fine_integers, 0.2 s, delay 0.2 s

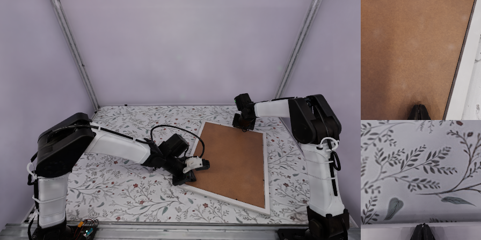R 523 -302 31, 55 -15 -82, -33 -94 -5, 0. L 205 -31 27, 3 -62 -78, -100 -2 -2, 0. Camera -179 3 650, 77 2 -63, 2 -100 -2
52347,-30219,3054,29067,-5201,9199,0,20483,-3062,2736,18563,-18306,6652,0

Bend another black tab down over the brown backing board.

48508,-29501,1941,29328,-4941,7382,0,19985,-2104,1476,18890,-18487,5960,0
